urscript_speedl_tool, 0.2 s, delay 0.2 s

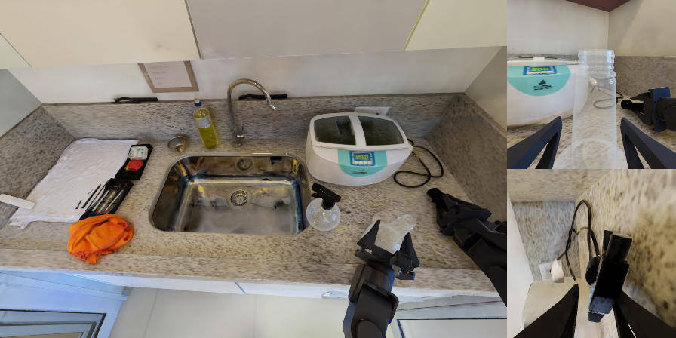R 542 557 286, 12 29 95, -4 96 -29, 35. L 302 478 171, 54 -17 83, 84 -1 -55, 60. Camera 596, -5 78 62, 100 7 0

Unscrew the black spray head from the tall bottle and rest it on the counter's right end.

speedl(in_tool([0.000, -0.009, -0.132, 0.00, 0.00, 0.00]), a=5) # right
rq_move(133) # right
speedl(in_tool([0.027, 0.012, -0.109, 0.01, 0.02, 0.02]), a=5) # left
rq_move(0) # left
